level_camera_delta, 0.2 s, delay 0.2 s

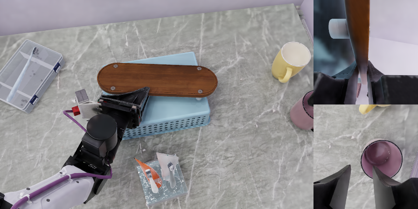R 388 589 265, -17 82 54, 95 0 31, 36. L -33 615 290, 26 23 94, 2 -97 23, 14. Camera 743, 0 92 39, 100 0 0

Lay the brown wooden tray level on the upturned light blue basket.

R500500500500500500501 L496501501502497501486
